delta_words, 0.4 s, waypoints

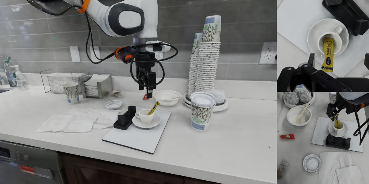R 21 214 562, -1 100 3, -31 -3 95, 88. Camera 356, -1 34 94, 100 3 0

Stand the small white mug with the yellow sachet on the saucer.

R right 1 up 9 near 7 tipnear 2 tipright 1
